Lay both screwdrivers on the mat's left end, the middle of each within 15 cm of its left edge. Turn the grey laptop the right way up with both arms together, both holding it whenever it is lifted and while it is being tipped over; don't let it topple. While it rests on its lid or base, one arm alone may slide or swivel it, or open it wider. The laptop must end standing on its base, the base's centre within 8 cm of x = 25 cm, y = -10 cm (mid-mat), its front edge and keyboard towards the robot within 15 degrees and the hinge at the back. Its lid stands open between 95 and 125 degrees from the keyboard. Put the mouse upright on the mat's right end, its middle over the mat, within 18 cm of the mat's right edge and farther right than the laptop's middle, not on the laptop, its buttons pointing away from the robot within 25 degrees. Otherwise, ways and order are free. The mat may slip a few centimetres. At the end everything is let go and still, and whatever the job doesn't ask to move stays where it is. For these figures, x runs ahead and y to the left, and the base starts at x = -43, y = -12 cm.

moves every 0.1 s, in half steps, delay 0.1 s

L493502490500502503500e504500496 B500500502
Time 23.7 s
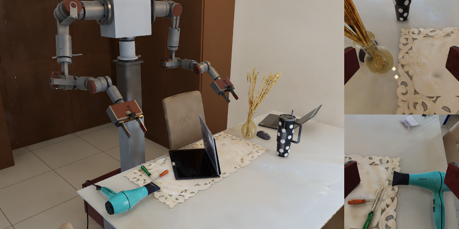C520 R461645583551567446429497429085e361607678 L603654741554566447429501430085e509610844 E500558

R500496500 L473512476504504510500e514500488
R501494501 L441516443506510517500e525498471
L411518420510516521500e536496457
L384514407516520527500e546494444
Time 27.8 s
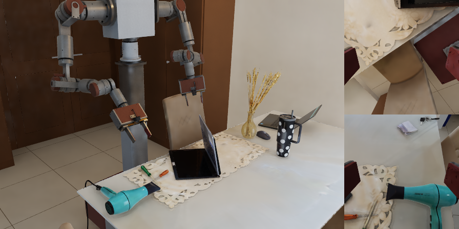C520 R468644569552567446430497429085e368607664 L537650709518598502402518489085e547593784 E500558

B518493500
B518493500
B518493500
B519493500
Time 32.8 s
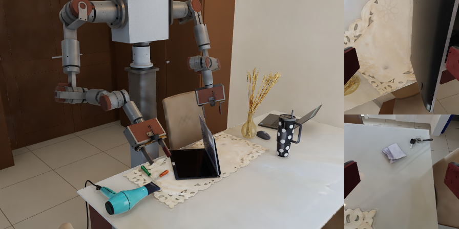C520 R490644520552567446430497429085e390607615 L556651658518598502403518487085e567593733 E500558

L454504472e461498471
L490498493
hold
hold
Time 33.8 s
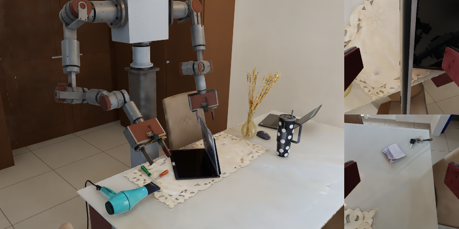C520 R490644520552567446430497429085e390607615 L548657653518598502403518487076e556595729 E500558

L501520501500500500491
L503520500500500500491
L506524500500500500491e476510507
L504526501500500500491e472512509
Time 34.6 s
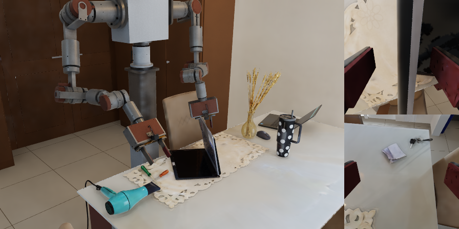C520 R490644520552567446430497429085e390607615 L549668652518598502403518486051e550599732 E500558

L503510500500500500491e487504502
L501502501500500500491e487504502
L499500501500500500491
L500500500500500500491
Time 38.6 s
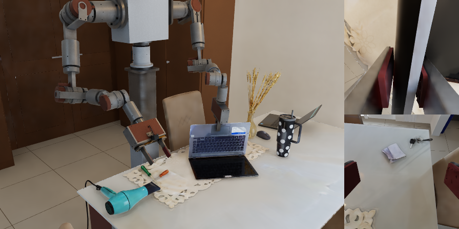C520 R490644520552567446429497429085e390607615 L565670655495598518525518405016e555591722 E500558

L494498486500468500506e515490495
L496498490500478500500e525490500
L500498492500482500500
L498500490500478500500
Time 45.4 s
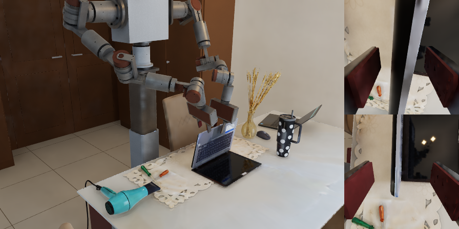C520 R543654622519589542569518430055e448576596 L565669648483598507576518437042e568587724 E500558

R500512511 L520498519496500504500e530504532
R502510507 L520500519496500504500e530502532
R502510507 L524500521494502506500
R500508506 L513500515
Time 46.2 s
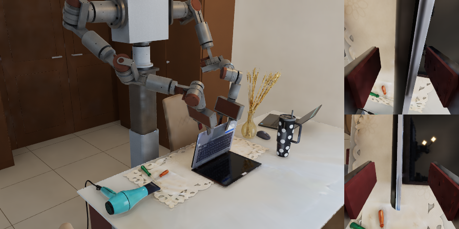C520 R544659624519589542569519430050e449579601 L572668656476597501573519434042e576589735 E500558

R502512507e505506521 L520500519494502506500
R502512510 L520500519494502506500
R500510508 L520498519494500506500
R502510507 L519498521496500504500
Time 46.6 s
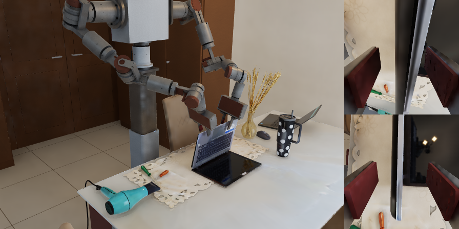C520 R544661626518589543568520430047e450579604 L576668660472596498571519433042e579590741 E500558

R501508504 L512500514
R500508506500502500495 L513500512497500503500
R502510507499502499495 L517498517494502506500
R502510507500500500494 L520500519494502506500
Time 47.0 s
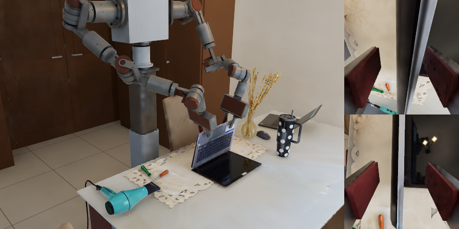C520 R544663627519589542568519429044e450580606 L580668663469595495570519432042e581590745 E500558

R500510506500500500495 L520500519494500506500
R502510507 L519498521494500506500
R502512507 L519498521496502504500
R502512507 L520500519496502504500
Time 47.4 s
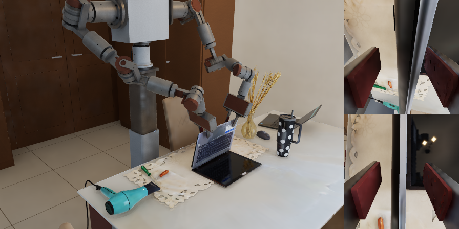C520 R544666628519589542568519429041e451580607 L584668667465593492569519430042e584590751 E500558

R502510507 L520498519494500506500
R502506507 L513498512
R500502503500502500495 L504500504500500500495
R500500500500502500495 L501500501500500500495
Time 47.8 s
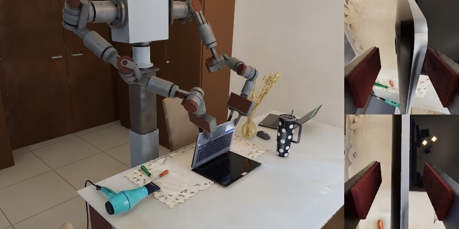C520 R545668630519589542568519429039e452580609 L588668671463592490568519429041e586590755 E500558

R500502500500500500491 L500500500500500500491
R500500500500500500491 L500500500500500500491
R500500500500500500491 L500500500500500500491
R500502500500500500491 L500500500500500500491
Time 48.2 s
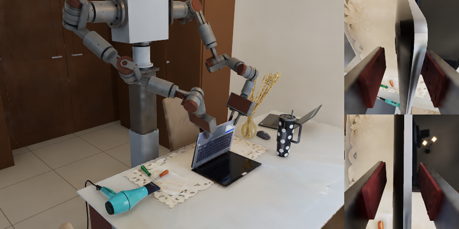C520 R545668630520589542568519429029e451580609 L588668671463592489568519429030e586590755 E500558

R500500500500500500491 L500500500500500500491
R500500500500500500491 L500500500500500500491
R500500500500500500491 L500500500500500500491
R500500500500500500492 L500500500500500500491
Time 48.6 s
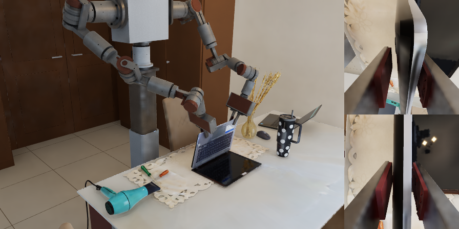C520 R545668630520589542568519429016e451580609 L588668671463592489568519429018e586590755 E500558

R501498499500500500493 L500500500500500500493
R500498500500500500494 L500500500500500500494
R500500500500500500495 L500500500500500500495
R499502499500500500495 L500500500500500500495
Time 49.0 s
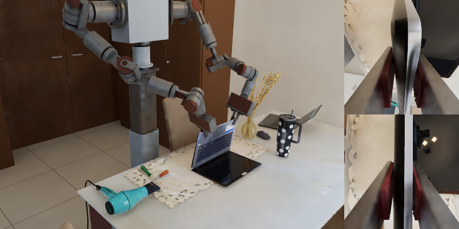C520 R545668630520589542568519429013e451581609 L588668671463592489568519429013e585590755 E500558

R492492500496500496506 L493492499494500494506
R483484498490500490500 L483484495488502489500
R474488492488502489500 L480486498488502489500
R474488492488502489500 L480486498488502489500
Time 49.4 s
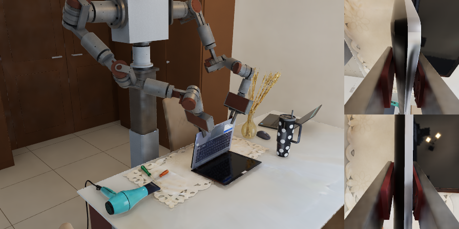C520 R542667630523590537568513428013e444585606 L585666671467593485569513428013e584592759 E500558

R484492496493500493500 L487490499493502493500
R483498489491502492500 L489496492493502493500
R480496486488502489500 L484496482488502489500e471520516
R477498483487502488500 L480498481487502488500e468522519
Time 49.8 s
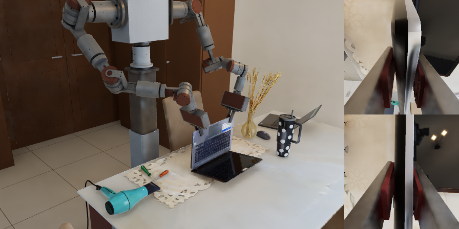C520 R538664629530590531568502427013e434591602 L582664669473594478568502427013e580595764 E500558

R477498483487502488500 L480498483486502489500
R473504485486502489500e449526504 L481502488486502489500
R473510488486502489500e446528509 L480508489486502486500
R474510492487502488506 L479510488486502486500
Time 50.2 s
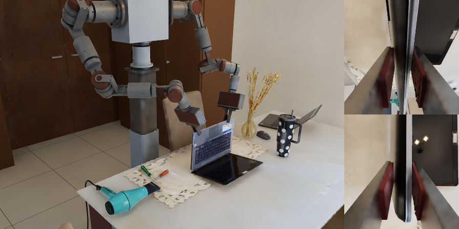C520 R535663626540589521567487426016e423596600 L578663664481593467567488427015e574599769 E500558

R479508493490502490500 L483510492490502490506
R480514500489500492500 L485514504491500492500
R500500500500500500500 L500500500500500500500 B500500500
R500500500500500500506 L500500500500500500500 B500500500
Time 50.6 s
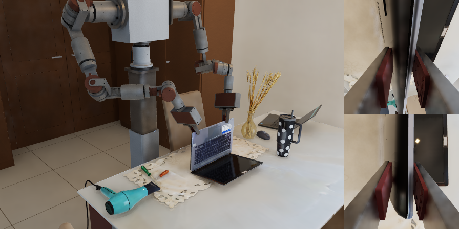C520 R533663626548587515564477427018e416599600 L577663663489591459566476429018e569602774 E500558

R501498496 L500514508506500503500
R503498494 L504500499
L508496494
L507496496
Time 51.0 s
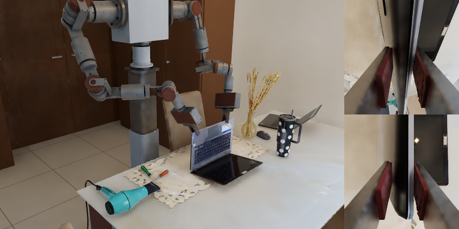C520 R533663626548587514564477427019e416599600 L577663663488591460566477428018e569602774 E500558

hold
hold
hold
R501494496500500500490 L503494497500500500490
R503486491 L504486493
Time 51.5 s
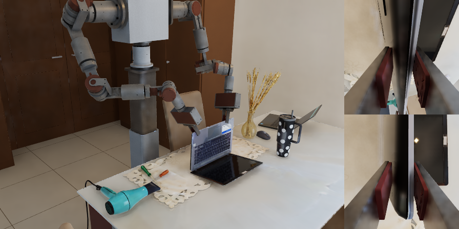C520 R533663626547587515565477427018e416599600 L577663663488591460566477428017e570601773 E500558

R506488486 L506488486
R507494482 L508494480
R507494482 L508494480
R505496483 L507494482
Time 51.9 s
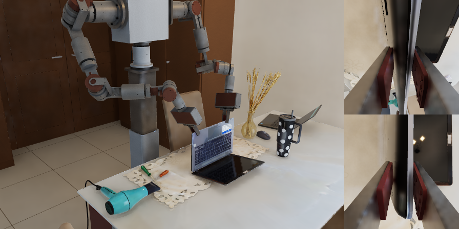C520 R533663623546587515565478427017e417598599 L577662661487591461565479427016e571601771 E500558

R507496484 L505494483
R504496490 L504496487
R504500490e501502507 L506498489
R506502489e503502506 L506500489
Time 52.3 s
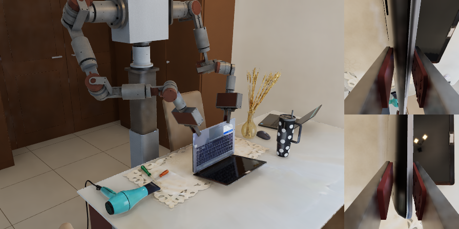C520 R534662620546587515565478427017e418597598 L578661658487591461565478427016e571600768 E500558

R504502490 L506500489
R506500491 L506500489
R506500491 L504500490
R504500493 L504500490
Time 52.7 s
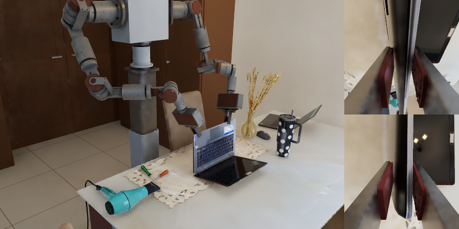C520 R535663619546587515565478427017e418597598 L578662656487591461565479427016e572600766 E500558

R503500494 L504500490
R504500493 L503500491
R504500493 L504498493
R503500494 L504498493
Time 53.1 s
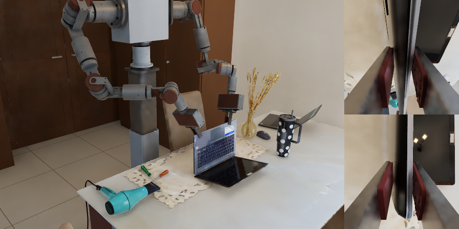C520 R536663617546588515565478427017e419597598 L579662655487591461565479427016e572600765 E500558

R501500496 L503502494
R501502496 L503502494
R503502497 L503502494
R503504497 L504502496
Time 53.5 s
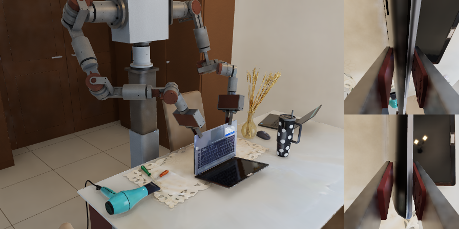C520 R536663617546587515565479427016e419597598 L580663654487591461566479428016e572599764 E500558

R501504496 L503504497
R500502497 L503502497
R501504499 L501502499
R501506499 L500504497
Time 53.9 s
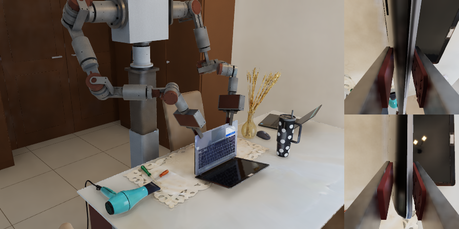C520 R537663616547587515565478427017e419597598 L580663654488591461566478428016e572599764 E500558

R500506497 L501506499
hold
hold
hold
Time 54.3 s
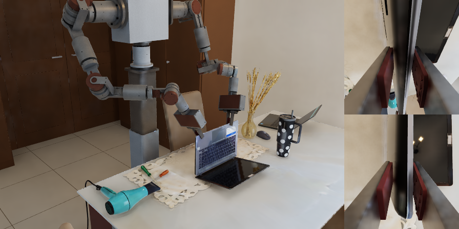C520 R538663615547587515564477427017e420597598 L581663653488591460566477428016e572599763 E500558

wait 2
R490504507499500501508 L493502507500500500508
R480508514 L486504514501502499500
R483508511 L486504514
R483508514499500501500 L485504513
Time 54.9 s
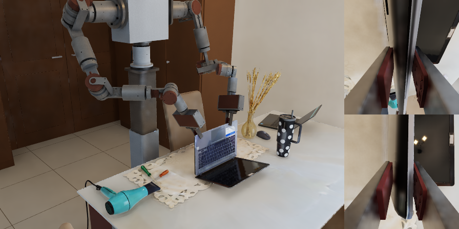C520 R536664617548587514565476428017e418598598 L579663654488591460565477428016e571600765 E500558

R482506519497500500500 L483508517499500499500
R480508520497500497500 L483510520497500497500
R483508517 L485508519
R485508516497500497500 L485508516497500497500
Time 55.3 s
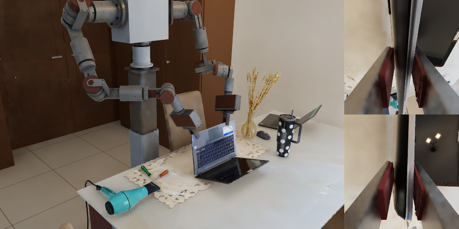C520 R532666620548587512565474428016e414600600 L576665658489591460565475428015e569602769 E500558

R485508516496502496500 L485508516493500496500
R486506517496500496500 L486508517494500497500
R486506514496500496500 L487508516497500497500
R487506513e479514521 L487508513496500496500
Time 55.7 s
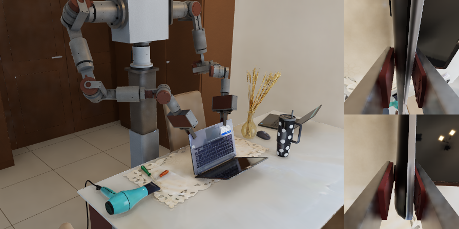C520 R529668624550586509564471429016e410602602 L573666661492590456564471429015e565604775 E500558

R489506511497500497500e480512523 L489506511
R492504511 L492504509499500499500
R493504507497500497500 L493504507496500496500
R493504507496500496500 L493504507496500496500
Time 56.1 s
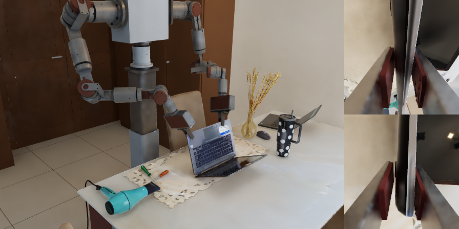C520 R526669625551586507564468430016e406604605 L571667664494589454563468430015e562605779 E500558

R494504509496500496500 L493504507497500497500
R494504509496502496500 L494504506496498496500
R493502507 L494504506
R493502507497500497500 L493504507497500497500
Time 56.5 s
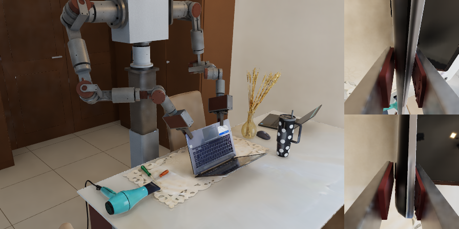C520 R525670627553584504563464431016e404605607 L570668665497588452563464431015e559606783 E500558

R496502504 L494502506
R497504506 L496502504496500499500
R499502504499500496500e489506517 L497502503
R496500504e487508519 L496502504
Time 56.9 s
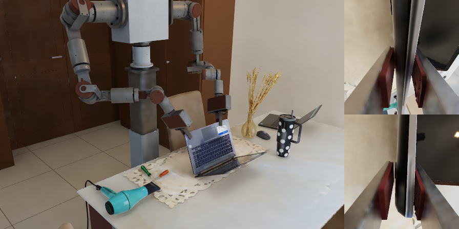C520 R524671628555584503562462432016e402606608 L569669666498586450562462432015e557606786 E500558

R494502506 L497502503499500499500
R497502503499500499500 L497502503497500497500
R499502504 L497502503
R497502506499500499500 L497502503499500499500
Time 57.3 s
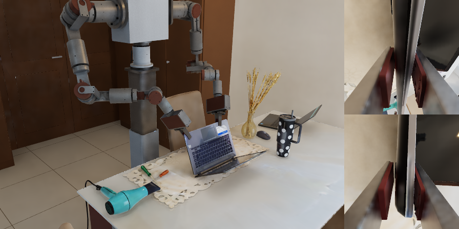C520 R523671629556583502561460432016e400607611 L568669667499586449562460432015e556606788 E500558

R497500503497500497500 L497500503497500497500
R497500503 L494502503
R496502504499502499500 L496502504499500499500
R497502506 L497502503
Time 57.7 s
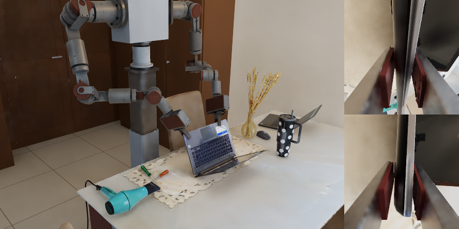C520 R522671630557582501561458433016e399607612 L568670668500585448561458433015e554607789 E500558

R499502504499500499500 L497502503499500499500
L499500501
hold
hold
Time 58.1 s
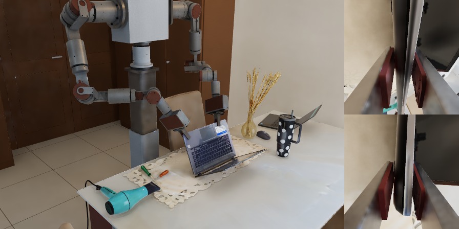C520 R522672630557582500561457433016e397608613 L567670668501585447561458433015e553607791 E500558

hold
R493504507496500496506 L493504507496500496506
R486510514493500493500 L486510514493500493500
R482514519493500493506 L482514519491500494500
R482514519493500493500 L483514517491500494506
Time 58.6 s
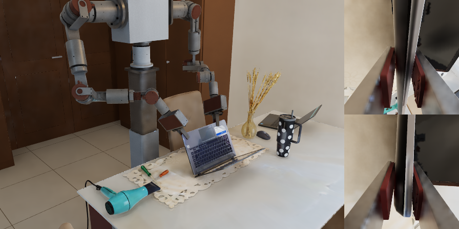C520 R520673632561580497559453435014e394608615 L565671670504583444559453435014e549607794 E500558

R482516519493500493500 L482514519493500493500
R485514519490500493500 L483514520493500493500
R489508514493500496500e479506533 L489510514496500496500
R487512513497500497506e482504530 L487512513497500497500
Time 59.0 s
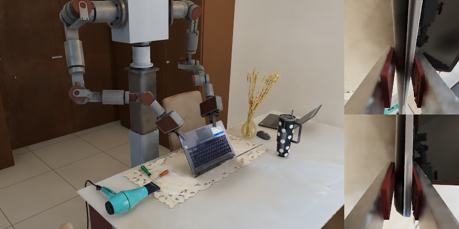C520 R517676636565576492556446437013e388610621 L562674674507579439556447437013e542607801 E500558

R486516514497500497500 L486516514496500496500
R486518517 L486518517
R486516517497500497500 L483518517497500497500
R485516516496500496500 L485516516
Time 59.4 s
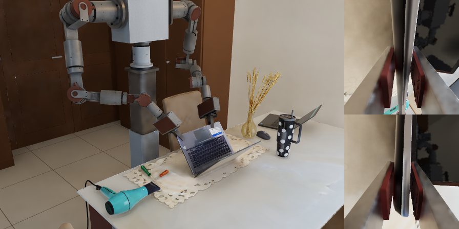C520 R515678638567574490555442439014e385611626 L559677677510577437555443439013e537606805 E500558

R483518517 L483516517496500499500
R483518517497500497500 L486516517496500499500
R486514514e482502530 L489514514497500497500
R487516513499500499500e486500528 L489516511
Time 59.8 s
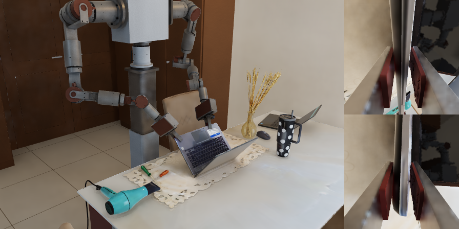C520 R512681642569572488553439441015e381611630 L556680680511575435553440440014e531606809 E500558

R487520516 L486520514
R486522514499500499500 L486520514499498499500
R486522514497500497506 L487520513
R485522516 L486522514497498500500
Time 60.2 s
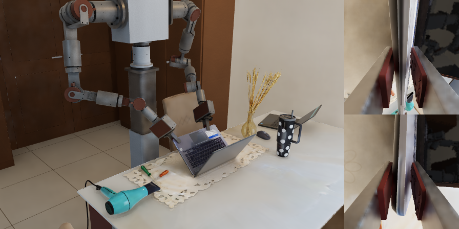C520 R509685644570570487553437443017e378611635 L554684683513574434552438441015e526605810 E500558

R486522514 L486520514
R486522514499500499500 L487520513497500500500
R487520513499500499506 L489518511
R489520511499500499500 L489520511499500499506
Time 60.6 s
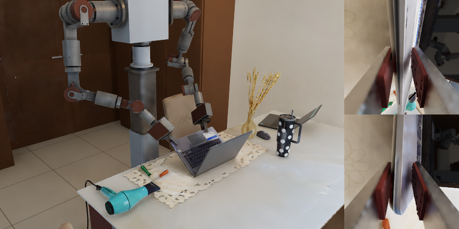C520 R507690647571569487552436444019e377611639 L551689686513573433551437442016e521604812 E500558

R490522513 L490522510
R489526511499502499500 L490522510499498499500
R490524510 L490524510e469498497
R489524511499500499506 L489524511497500500500
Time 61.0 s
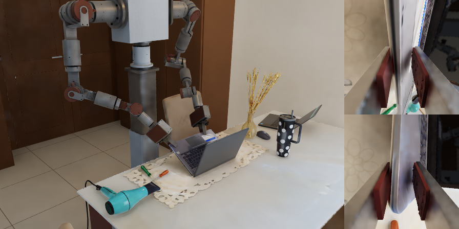C520 R505695650572568486551434445021e376611644 L549694688514572432550436442017e517604811 E500558

R489524511 L489522511496500499500
R489524511499500499500 L490522510
R490520510 L492520509
R492522509499500499506 L493520507497498500500
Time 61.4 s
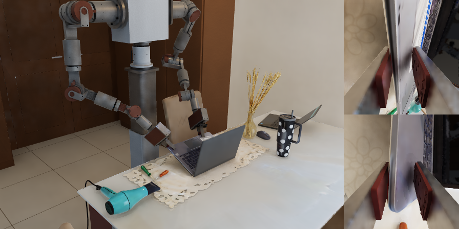C520 R503699652573567485550433446023e376610649 L548698690515571431549434443018e512604810 E500558

R493526507 L494524506
R492526509499502499500 L492526506499498499506
R492526509e510492547 L494524506
R493528510499500499506 L494526506497500500500
